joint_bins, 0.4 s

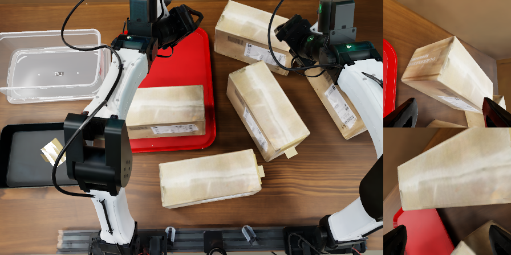R joints 4 102 84 -29 -12 51, 482 -173 209, 63 27 -73, -44 -65 -62, 72. L joints -9 118 95 -14 31 -41, 546 64 211, 59 -63 -51, -1 -64 77, 57. Camera 34 67 920, 30 1 -95, -4 -100 -2

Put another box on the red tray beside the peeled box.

121 139 138 130 145 148 192 118 162 177 117 124 122 150
